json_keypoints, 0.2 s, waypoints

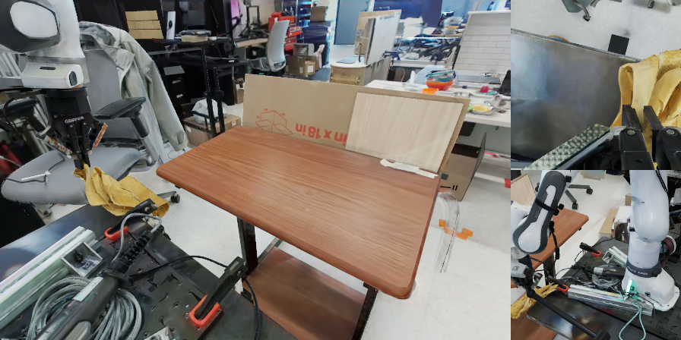R 292 300 74, -19 4 -98, 95 27 -18, 9. Camera 196 -318 332, 61 58 -54, 65 -75 -7
{"arm": {"points": [315.7, 295.0, 191.6, 278.8, 295.9, 76.5, 305.9, 303.7, 71.4]}}

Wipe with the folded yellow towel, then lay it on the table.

{"arm": {"points": [284.2, 303.5, 179.7, 250.7, 305.5, 64.0, 269.6, 310.7, 60.4]}}
